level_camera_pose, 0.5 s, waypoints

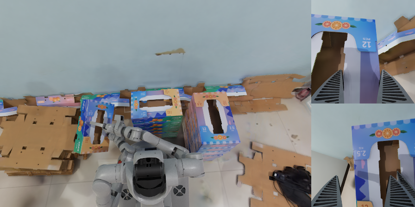R -431 1143 502, -88 32 35, 43 87 26, 119. L -414 1314 556, -62 29 73, 63 74 24, 93. Camera 1746, -1 86 50, 100 1 0
R392786375412532535543587526119 L396829389438529573563574524093

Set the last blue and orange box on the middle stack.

R388790376414536536547583529120 L396828389438529573563574524086
